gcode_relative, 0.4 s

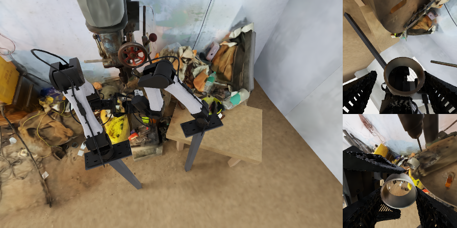R 285 96 451, 77 51 -40, 24 -80 -56, 62. L 283 104 448, -1 -91 -42, 72 -30 63, 93. Camera -341 49 1240, 51 -18 -84, -33 -94 0

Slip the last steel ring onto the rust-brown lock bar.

T1 G91 G1 X0.0 Y0.0 Z0.0 A0.0 B0.0 C0.0 S21.6
T2 G91 G1 X0.6 Y-2.8 Z-1.2 A0.0 B0.1 C0.0 S94.0
